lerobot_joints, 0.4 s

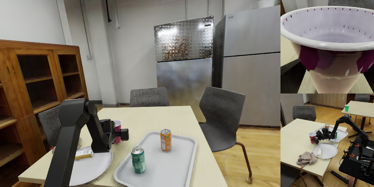R joints 16 140 66 56 0 1, 555 161 65, 92 26 -29, 27 -96 -1, 72. Camera -96 -251 479, 92 32 -24, 30 -95 -10
{"j1.pos": 16.3, "j2.pos": 139.8, "j3.pos": 66.2, "j4.pos": 56.5, "j5.pos": 0.2, "j6.pos": 0.5, "grip.pos": 84}

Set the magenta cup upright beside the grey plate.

{"j1.pos": 16.3, "j2.pos": 140.5, "j3.pos": 66.3, "j4.pos": 57.7, "j5.pos": 0.2, "j6.pos": 0.4, "grip.pos": 100}
